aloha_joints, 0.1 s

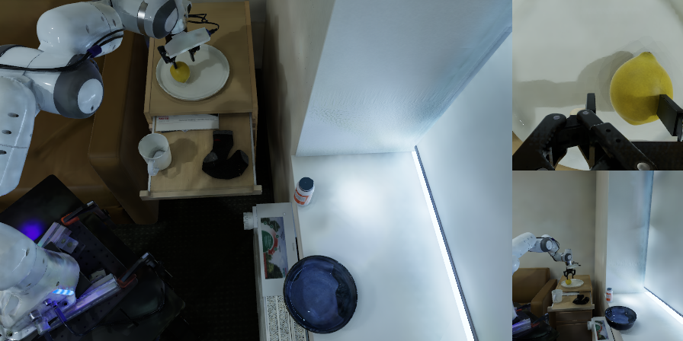R joints 21 61 -1 -62 0 126 -51, 732 272 75, 4 1 -100, -93 36 -3, 62. Camera 193 -508 1052, 35 29 -89, 65 -76 1
[0.363, 1.069, -0.016, -1.089, 0.001, 2.202, -0.884, 0.70]

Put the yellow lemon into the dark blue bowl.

[0.365, 1.077, -0.014, -1.095, -0.002, 2.208, -0.896, 1.00]
